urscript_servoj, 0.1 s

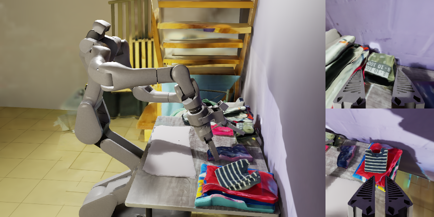R joints 8 -77 -73 -86 68 -70 26, 443 -433 208, 36 19 -91, 31 -95 -8, 36. L joints 52 0 17 -78 -22 31 37, 608 176 75, 84 21 -51, 24 -97 -1, 119. Base. Camera 379 -1748 892, -11 93 -34, 99 12 0
servoj([0.1340, -1.3378, -1.2825, -1.5029, 1.1875, -1.2139, 0.4470]) # right
rq_move(179) # right
servoj([0.9089, -0.0081, 0.3005, -1.3691, -0.3892, 0.5494, 0.6419]) # left
rq_move(2) # left
set_base([0.000, 0.000, 0.0000])

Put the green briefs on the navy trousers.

rq_move(175) # right
servoj([0.8952, -0.0104, 0.3019, -1.3418, -0.3870, 0.5360, 0.6353]) # left
rq_move(6) # left
set_base([0.000, 0.000, 0.0003])
